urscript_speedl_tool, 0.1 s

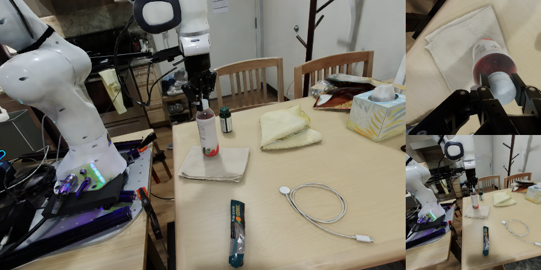R -45 269 622, -4 100 2, 64 1 77, 32. Camera 480, -9 52 85, 99 17 0

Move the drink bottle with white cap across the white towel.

speedl(in_tool([0.000, 0.002, 0.024, 0.01, 0.01, -0.05]), a=5)
rq_move(255)
